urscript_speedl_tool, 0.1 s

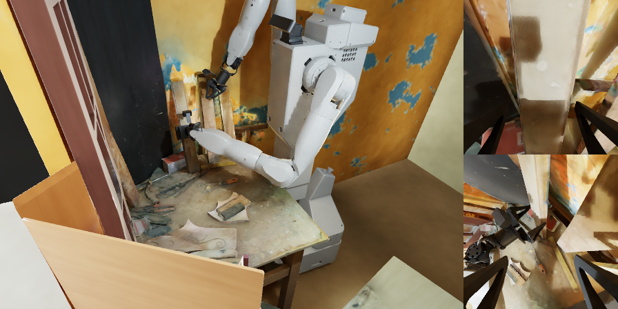R -110 569 1364, -56 80 -20, 26 40 88, 90. L -243 736 1305, -38 42 83, 91 2 40, 89. Camera 981, 0 56 83, 100 0 0

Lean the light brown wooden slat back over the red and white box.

speedl(in_tool([0.000, 0.000, 0.000, 0.00, 0.00, 0.00]), a=5) # right
rq_move(1) # right
speedl(in_tool([-0.012, -0.002, -0.151, 0.00, 0.00, 0.00]), a=5) # left
rq_move(0) # left
